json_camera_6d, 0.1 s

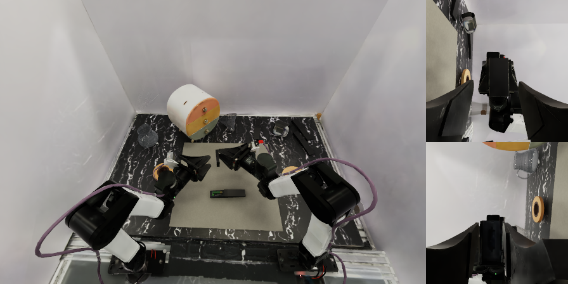R 38 45 777, -71 -54 44, 2 62 78, 33. L -27 80 756, 56 -66 50, -2 -62 -78, 60. Camera 817, -3 -62 -78
{"right": {"position": [0.038, 0.045, 0.777], "rotation": [0.701, -0.568, 0.432, 0.019, 0.620, 0.784], "gripper": 0.033}, "left": {"position": [-0.027, 0.080, 0.756], "rotation": [-0.826, -0.428, 0.366, -0.024, -0.622, -0.782], "gripper": 0.060}}

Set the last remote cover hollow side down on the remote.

{"right": {"position": [0.038, 0.045, 0.777], "rotation": [0.700, -0.568, 0.432, 0.018, 0.619, 0.785], "gripper": 0.018}, "left": {"position": [-0.025, 0.080, 0.756], "rotation": [-0.826, -0.431, 0.364, -0.021, -0.621, -0.784], "gripper": 0.060}}
